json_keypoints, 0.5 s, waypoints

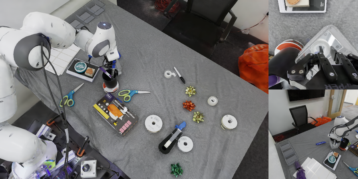R 612 98 57, -3 -2 -100, 95 30 -4, 26. Camera 193 -443 1052, 35 29 -89, 64 -77 0
{"arm": {"points": [615.8, 100.4, 176.8, 590.1, 90.9, 57.7, 634.2, 104.8, 56.0]}}

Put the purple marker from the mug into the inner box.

{"arm": {"points": [615.3, 101.5, 252.9, 588.5, 91.3, 133.9, 634.3, 105.7, 132.0]}}
